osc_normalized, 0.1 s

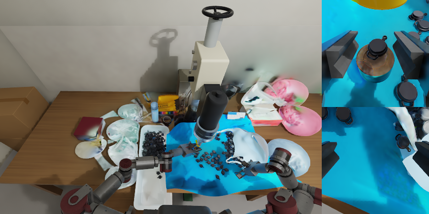R 321 -460 159, 30 3 -95, 61 -77 17, 82. L 491 -200 135, 44 -71 -55, -85 -52 -1, 41. Camera -53 62 1222, 66 3 -75, 3 -100 -1

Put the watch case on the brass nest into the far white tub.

[0.000, 0.000, 0.000, 0.000, 0.000, 0.000, -0.99, -0.002, -0.002, -0.005, 0.000, 0.000, 0.000, -0.01]
